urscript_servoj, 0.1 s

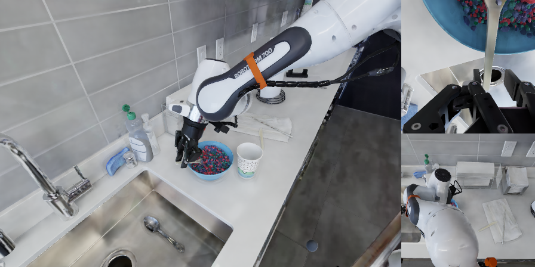R joints -15 38 43 -108 -2 146 -70, 587 338 91, -2 42 -91, -100 0 2, 36. Camera 156 507 584, 67 -39 -63, -53 -85 -4
servoj([-0.2673, 0.6699, 0.7550, -1.8891, -0.0292, 2.5558, -1.2178])
rq_move(152)

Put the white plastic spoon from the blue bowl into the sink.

servoj([-0.2481, 0.6787, 0.7407, -1.8865, -0.0418, 2.5884, -1.2082])
rq_move(150)
